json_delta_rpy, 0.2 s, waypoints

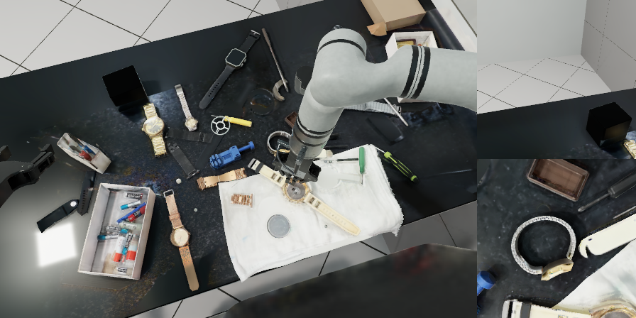R 306 -101 37, -9 7 -99, -65 -76 1, 5. L 425 327 199, 78 -23 -58, -26 -97 3, 63. Camera 130 65 703, 35 -11 -93, -29 -96 0

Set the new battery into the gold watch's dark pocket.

{"right": {"position": {"x": -1.9, "y": -3.1, "z": -2.1}, "rotation": {"roll": 0.4, "pitch": -0.1, "yaw": -0.3}, "grip": 0.06}}
